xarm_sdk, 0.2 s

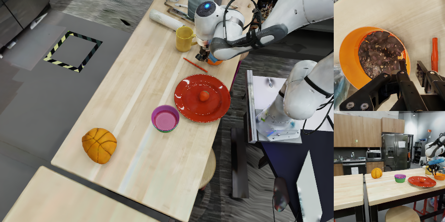R 339 -243 54, -18 -19 -97, 67 70 -26, 21. Camera 481 494 904, 4 -45 -89, -100 -7 -1
arm.set_servo_cartesian([339.2, -242.6, 54.1, -164.8, -0.1, 136.4])
arm.set_gripper_position(206)

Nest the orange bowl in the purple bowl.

arm.set_servo_cartesian([341.1, -246.4, 51.8, -164.4, -0.2, 135.4])
arm.set_gripper_position(204)
